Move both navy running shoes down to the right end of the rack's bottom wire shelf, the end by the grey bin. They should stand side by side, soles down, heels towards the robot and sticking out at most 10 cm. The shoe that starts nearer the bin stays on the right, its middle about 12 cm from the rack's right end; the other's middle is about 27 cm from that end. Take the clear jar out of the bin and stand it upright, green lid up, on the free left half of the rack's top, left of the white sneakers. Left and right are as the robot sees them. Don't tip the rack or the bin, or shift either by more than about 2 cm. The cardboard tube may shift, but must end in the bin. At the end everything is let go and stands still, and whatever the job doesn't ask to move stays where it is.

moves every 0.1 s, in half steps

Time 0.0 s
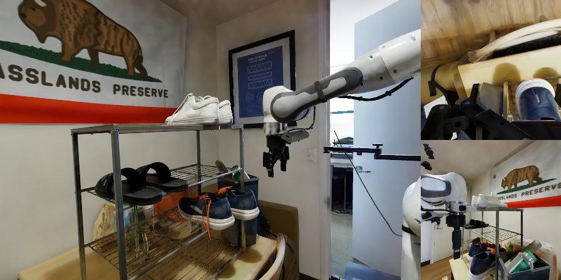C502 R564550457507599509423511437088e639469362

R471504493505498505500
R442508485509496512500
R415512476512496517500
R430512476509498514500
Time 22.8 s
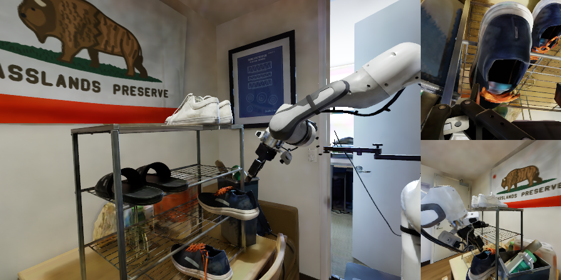C502 R535557467455587521457500410088e638469367

hold
hold
R502504498
R502504498
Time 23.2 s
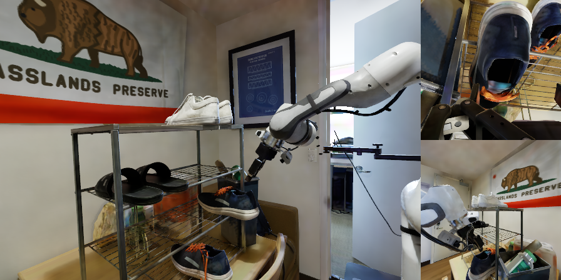C502 R536556467455587521457500410088e639469367

R502504498
hold
hold
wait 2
R485524511502508500500
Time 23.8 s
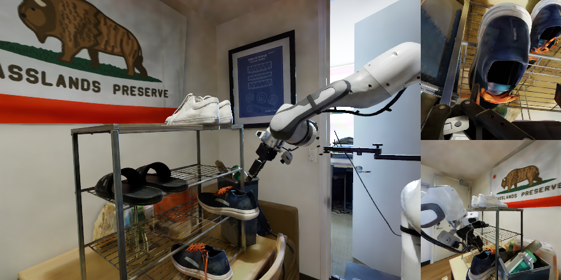C502 R536557466455587521457499410088e638469367

R470548522502516500500
R463558526502518500500
R452574530500518500500
R447582535500518500500
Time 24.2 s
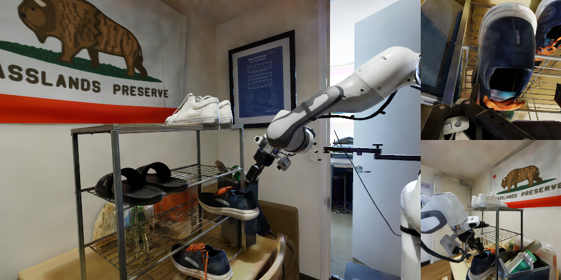C502 R533563468456587524451500413088e634469370

R456564531500514500500
R456562531500510500500
R456554531500506500500
R456546531
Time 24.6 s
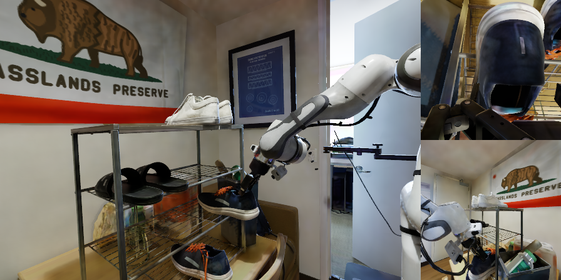C502 R529572470457587525447499415088e627469376

R460544530
R467542529
R471538528
R473532527
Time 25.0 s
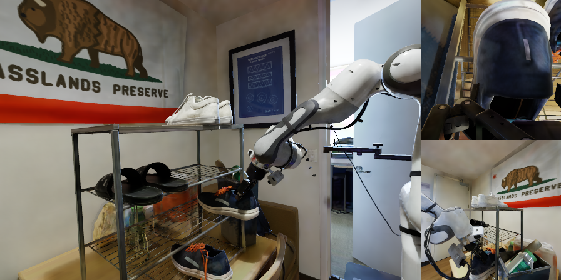C502 R527577471458587525447498415088e622469379

R478522524
R481520522
R481522520
R481524520
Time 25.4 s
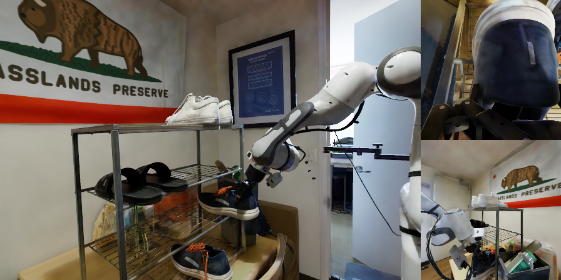C502 R526580472458587525447498415088e619470381

R483528521
R483522521
R483518519
R484512517
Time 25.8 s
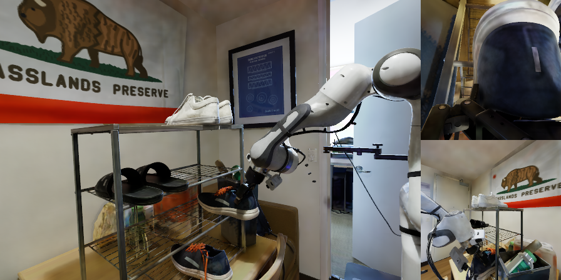C502 R525582473458587525447498415088e618470382

R484510517
R484510515
R484508515
R487508513
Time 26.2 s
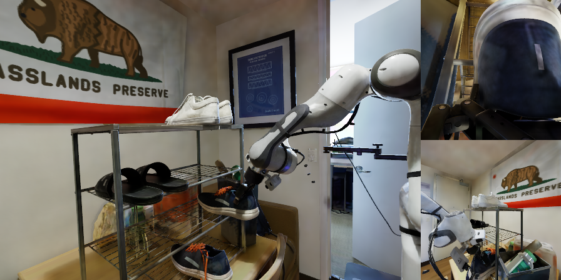C502 R524582473458587525447499415088e617470382

R491508510
R494506507
R499502504
hold
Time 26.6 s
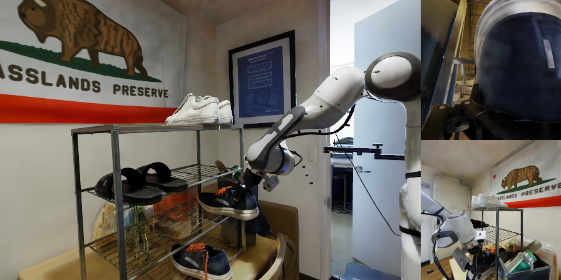C502 R523583475458587526447500415088e615471384

R502496498
R503496497
R503496497
R503496497
R503496497
R503496497
R503496497
R503496497
R503496497500500500460
R505496497500500500460
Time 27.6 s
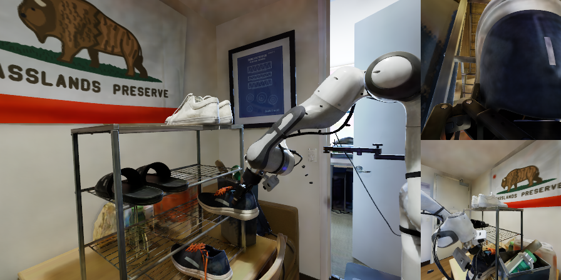C502 R523583475458587526447500415085e615471384

R503498497500500500460
R503500497500500500460
R508494494500500500460
R510490492
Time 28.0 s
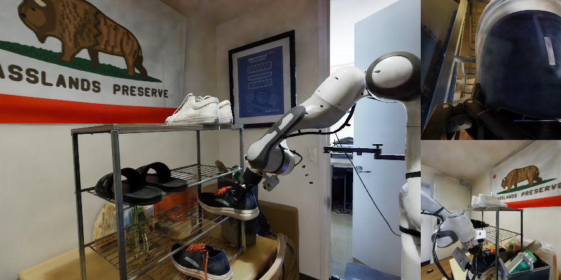C502 R523583475458587526447500415084e615471383

R522470485
R531452480
R526452483
R521460488
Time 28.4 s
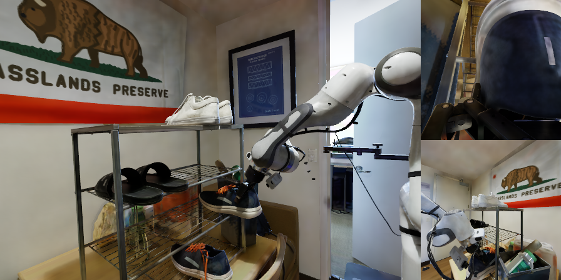C502 R526579473458587526447500415084e619470381

R514472493
R509484498
R504490501
R503490505
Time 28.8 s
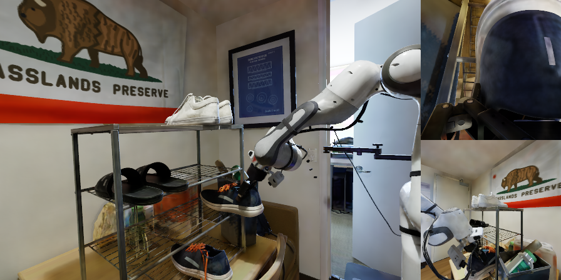C502 R527578472458587526447500415084e622469379

R501490504
R499490504
R498492502
R496494501
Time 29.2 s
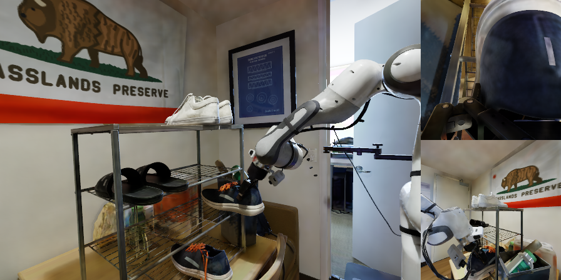C502 R528577472458587526447500415084e622469379

R494498501
R496500501
R496500501
R497502503
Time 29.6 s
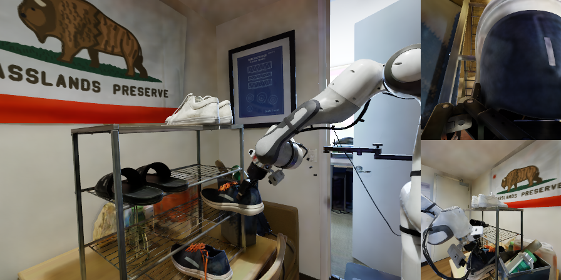C502 R528576472458587526447500415084e623469378

R497502503
R499502504
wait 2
R498504502
R498504502
R498504502
R522500485500502500490
R545494465
R569490448500506500490
R563486449
R572480437
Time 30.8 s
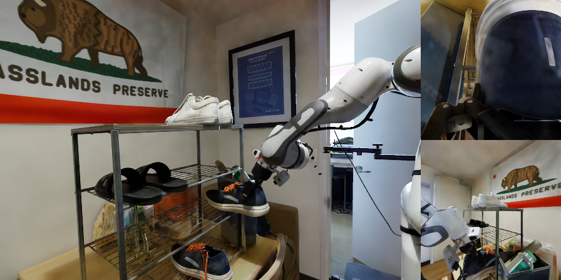C502 R533577469459587527445500417084e627469375

R578478430500504500490
R588480422
R572482435
R573482431498504498490
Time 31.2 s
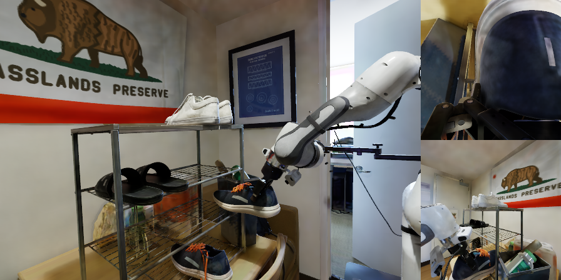C502 R543575462461588527444500417084e636469366

R575482425495504495490
R580482418494506490490
R564484435495504493490
R567484431494504490490
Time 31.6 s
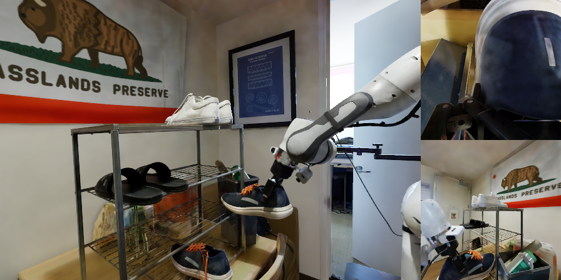C502 R551573453466591523442499418084e644471356

R568488427491504488490
R574492419488504483490
R558492437492502488490
R546516441493504486490
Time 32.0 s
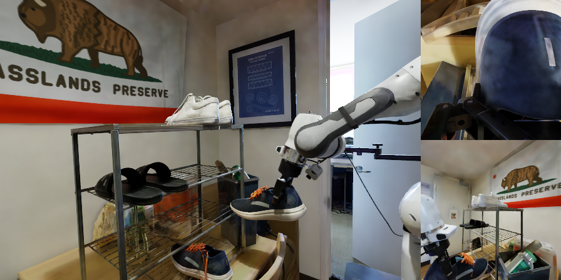C502 R560573444474595517441499419084e649474347

R540544443489504483490
R535562445488504481490
R512576466489504485490
R491582488492504488490
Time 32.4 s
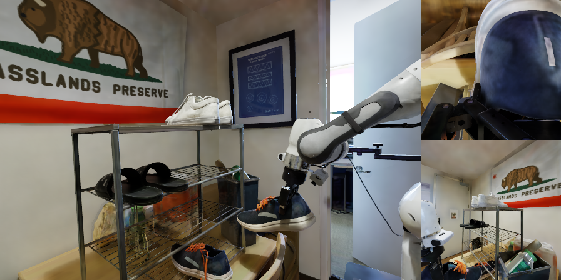C502 R563581437483598512440499420084e648474346

R472590506494502490490
R453586528497502495490
R437578541
R424566552498502498490
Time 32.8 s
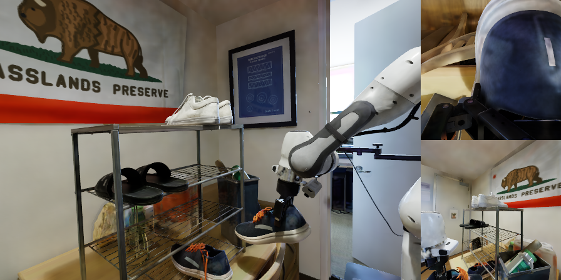C502 R559592439486599510439499421084e638470357

R437546543
R434542546
R433542550498500500490
R427546557
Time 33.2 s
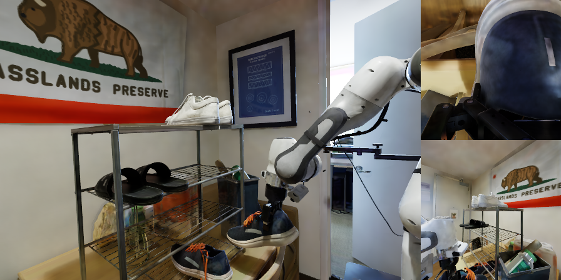C502 R550598445487599508439499421084e626469370

R442538546
R440544548502500502490
R437548549503500505490
R430552554505500505490
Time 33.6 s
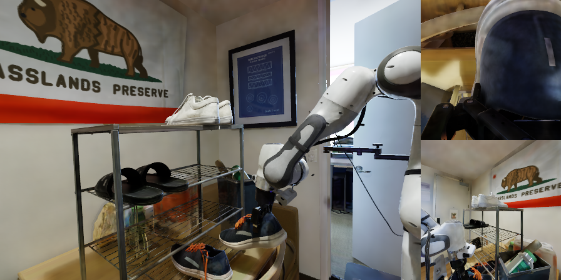C502 R542603452487599508439498421084e617470380

R445542541503500505490
R443548542506500508490
R441552544508502510490
R435558549511502513490
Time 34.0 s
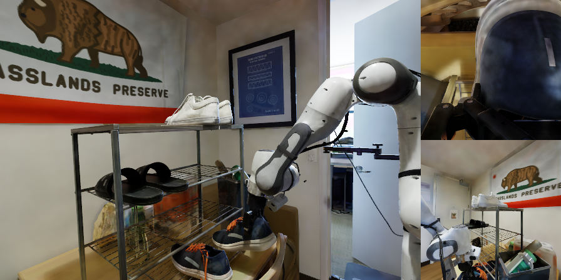C502 R534610458483598511439498421084e610473389

R451548536508500510490
R446552537513500513490
R442554540516500518490
R449544535516500518490
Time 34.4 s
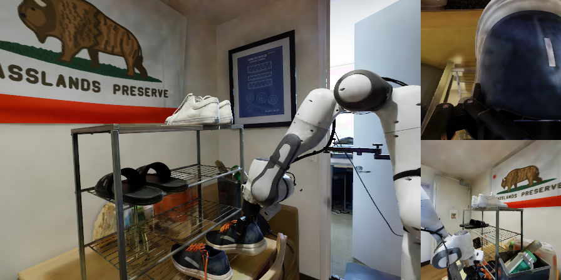C502 R527617464477596516438499421084e603478398

R449548533518500521490
R448548537521500525490
R448548539523500526490
R455548537520500521490
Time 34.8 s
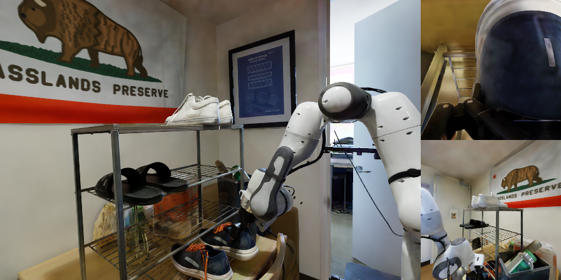C502 R519623469467591525438499422084e596484405

R462544532517500516490
R469532526513498513490
R475524521510498509490
R480518516509496506490
